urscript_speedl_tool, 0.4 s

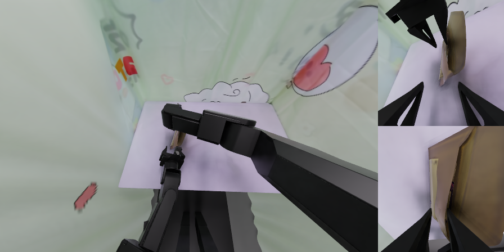R -69 541 291, 1 100 -1, 99 -1 -15, 30. L -88 559 175, -7 46 88, 92 37 -12, 69. Base. Camera 629, 0 87 50, 100 0 0

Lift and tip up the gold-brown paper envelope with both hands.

speedl(in_tool([0.000, 0.000, 0.000, 0.00, 0.01, 0.00]), a=5) # right
rq_move(179) # right
speedl(in_tool([-0.003, -0.005, 0.040, 0.03, 0.04, 0.21]), a=5) # left
rq_move(87) # left
set_base([0.000, 0.000, 0.000])
